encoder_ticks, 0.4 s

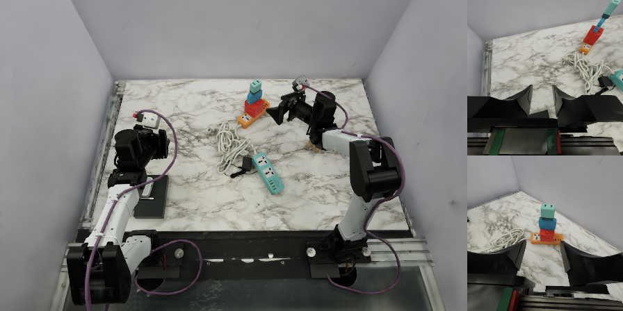R joints 9 106 59 40 -35 -5, 492 -125 178, 71 70 -10, 70 -71 0, 80. L joints 1 58 33 4 15 5, 339 276 183, 91 -22 -34, -24 -97 0, 45. Camera -168 41 960, 49 -1 -87, -1 -100 0
2155,3255,2720,2500,1651,1994,80,2059,2705,2426,2098,2215,2101,45

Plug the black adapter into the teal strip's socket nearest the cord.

2202,3181,2787,2198,1643,1795,48,2060,2705,2426,2098,2215,2101,45
